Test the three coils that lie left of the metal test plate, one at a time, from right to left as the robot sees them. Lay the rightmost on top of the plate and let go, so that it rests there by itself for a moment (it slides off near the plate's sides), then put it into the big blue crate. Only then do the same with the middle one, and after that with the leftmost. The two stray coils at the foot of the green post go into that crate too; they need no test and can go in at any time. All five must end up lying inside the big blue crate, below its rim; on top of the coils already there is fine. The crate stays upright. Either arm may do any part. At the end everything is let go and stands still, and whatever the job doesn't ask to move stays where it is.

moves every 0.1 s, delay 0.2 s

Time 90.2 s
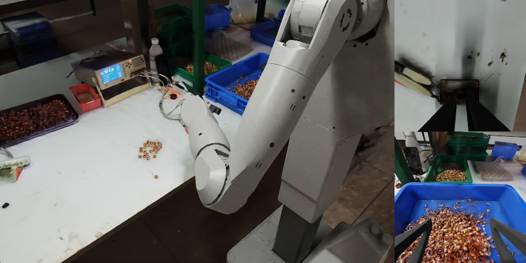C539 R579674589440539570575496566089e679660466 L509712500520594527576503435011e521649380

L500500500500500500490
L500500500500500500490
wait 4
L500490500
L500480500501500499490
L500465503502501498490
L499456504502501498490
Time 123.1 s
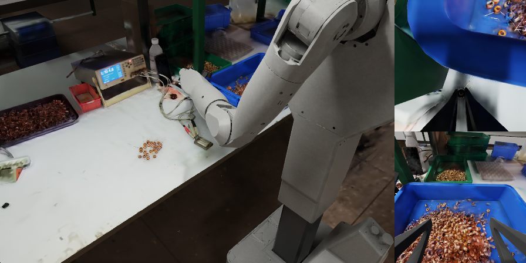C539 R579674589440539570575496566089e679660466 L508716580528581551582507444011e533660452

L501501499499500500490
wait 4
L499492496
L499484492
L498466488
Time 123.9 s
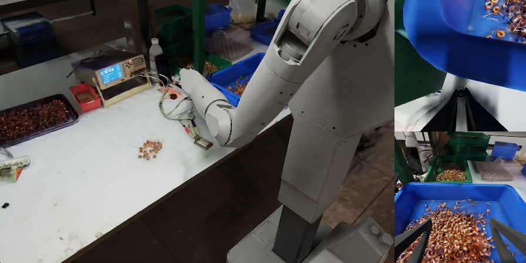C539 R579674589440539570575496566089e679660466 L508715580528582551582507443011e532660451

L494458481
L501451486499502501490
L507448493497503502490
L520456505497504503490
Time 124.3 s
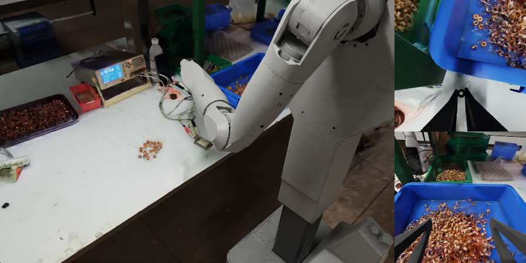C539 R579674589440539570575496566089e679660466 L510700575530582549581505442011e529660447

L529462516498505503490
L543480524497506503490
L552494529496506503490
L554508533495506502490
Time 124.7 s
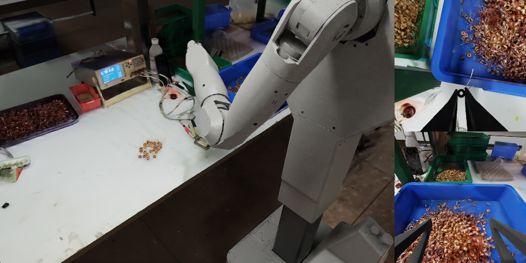C539 R579674589440539570575496566089e679660466 L521687578529586543577506437011e527658451

L551515534495507502490
L537526531496506502490e528495537
L527531529497505502490e527494534
L519532523497503501490
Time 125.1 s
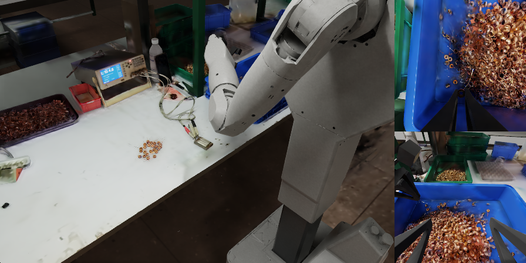C539 R579674589440539570575496566089e679660466 L541694589530590533570502429011e534656464

L516530517497503500490
L509522512
L506516508
L505511504
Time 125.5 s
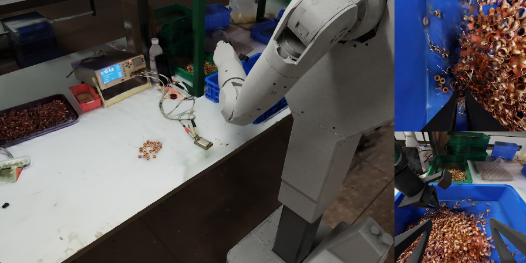C539 R579674589440539570575496566089e679660466 L547707596530591528568500427011e541655472

L505508502
L504505502e496499500
L502504502e493499499
L500503499500500501519
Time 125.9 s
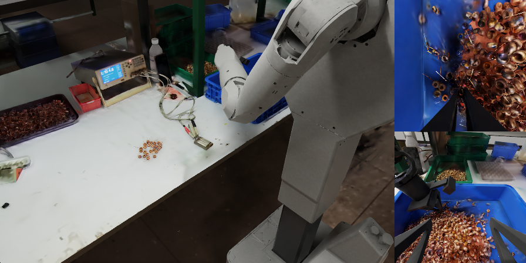C539 R579674589440539570575496566089e679660466 L549710598531591529568501427011e542654474

L494501499500499501519
L494501499500499501516
L497501498
L497501498
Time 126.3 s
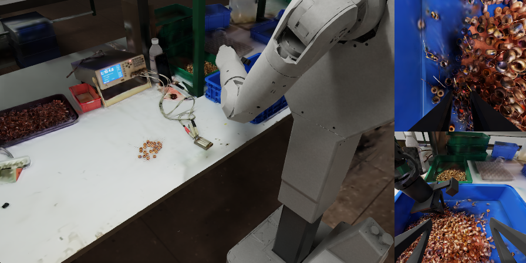C539 R579674589440539570575496566089e679660466 L550710598530591530568502427028e542654474

L497501498
L498501499
hold
hold
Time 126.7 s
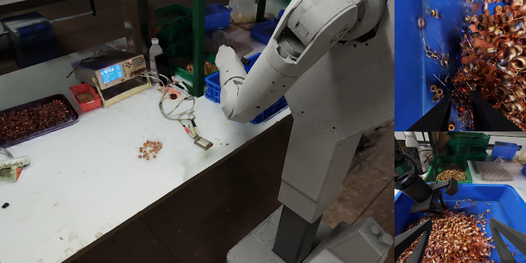C539 R579674589440539570575496566089e679660466 L549710598530591530568502427028e541654474

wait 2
L497492499
L495483498
L490467495502501500500
L487455495503501501500
L485452495503500502500
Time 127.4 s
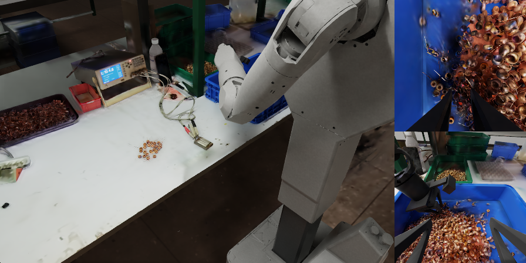C539 R579674589440539570575496566089e679660466 L548705596531591529568501427028e538654472

L484455496503500502500
L488464496
L491472497
L494481499
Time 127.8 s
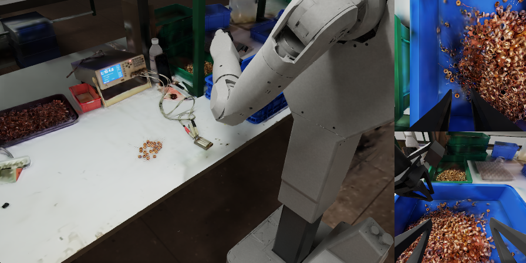C539 R579674589440539570575496566089e679660466 L543687594530590532567504426028e531653470

L496487499
L498493500e506502500
L499497501e507503500
L502498502
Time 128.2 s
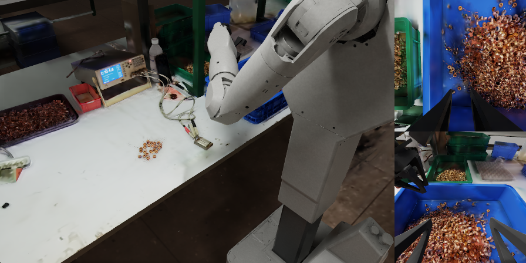C539 R579674589440539570575496566089e679660466 L539682593528591532568505427028e529652469

L509500501
L507499501
L505498502
L504499501
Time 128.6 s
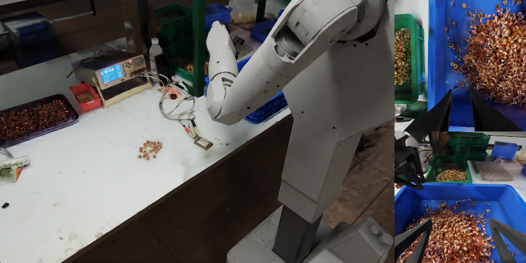C539 R579674589440539570575496566089e679660466 L539682593528590532569505427028e529652469

L502500501
hold
hold
hold
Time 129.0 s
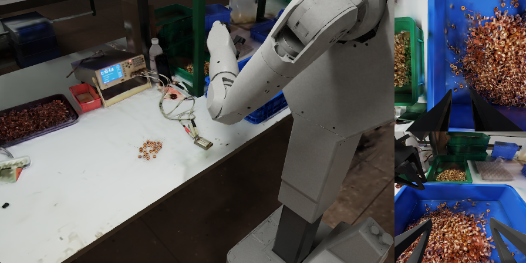C539 R579674589440539570575496566089e679660466 L540682593528590533568505427028e530652470

hold
hold
hold
hold
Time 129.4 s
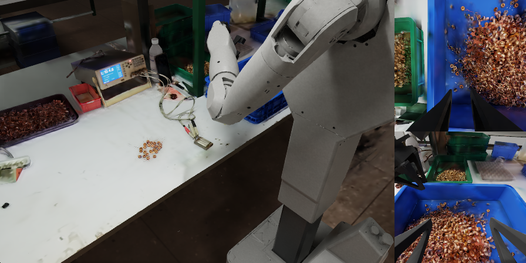C539 R579674589440539570575496566089e679660466 L540682594528590533568505427028e530652470

hold
hold
hold
hold
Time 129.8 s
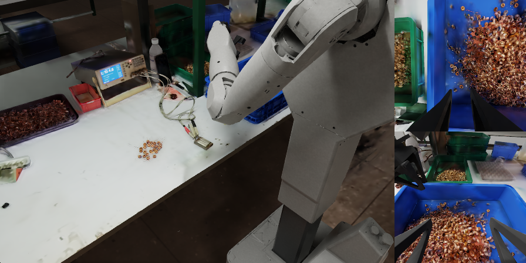C539 R579674589440539570575496566089e679660466 L540682594528590533568505427028e530652470

hold
hold
hold
hold
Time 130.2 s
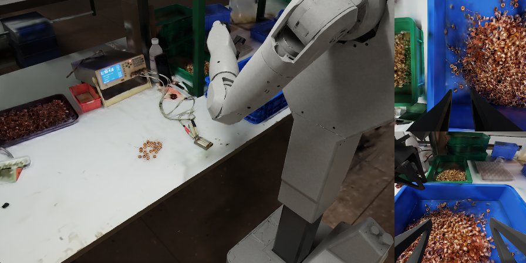C539 R579674589440539570575496566089e679660466 L540682594528590533568505427028e530652470

done
